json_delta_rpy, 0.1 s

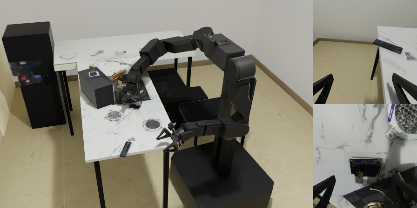R 466 -240 63, -1 2 -100, 79 -61 -2, 99. L 449 233 75, 94 0 -35, 1 -100 2, 99. Camera 905 1429 1213, -28 -78 -56, -94 34 0

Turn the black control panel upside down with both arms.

{"right": {"position": {"x": -1.8, "y": -0.7, "z": -3.6}, "rotation": {"roll": -0.4, "pitch": 0.4, "yaw": 0.2}, "grip": 1.00}}
